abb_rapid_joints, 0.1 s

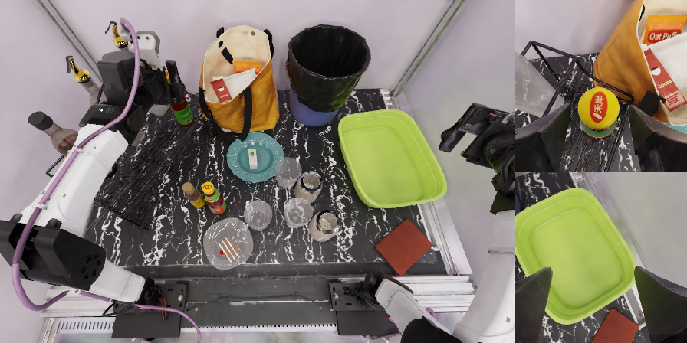R joints -32 68 78 -38 -9 -4, 310 -468 336, 83 -33 -44, -37 -93 0, 86. L joints -9 100 94 -15 -1 -1, 524 229 300, 92 -13 -36, -13 -99 2, 64. Camera 28 -13 780, 43 1 -90, -1 -100 -2
T_ROB_R: MoveAbsJ [-32.3,67.7,78.3,-37.7,-9.4,-4.3], vmax, fine, tool0;
T_ROB_R: g_MoveTo 86.4;
T_ROB_L: MoveAbsJ [-9.0,99.8,93.7,-15.1,-0.9,-1.5], vmax, fine, tool0;
T_ROB_L: g_MoveTo 63.6;

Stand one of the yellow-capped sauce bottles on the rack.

T_ROB_L: MoveAbsJ [-8.7,98.2,92.0,-15.0,-0.5,-0.8], vmax, fine, tool0;
T_ROB_L: g_MoveTo 67.9;
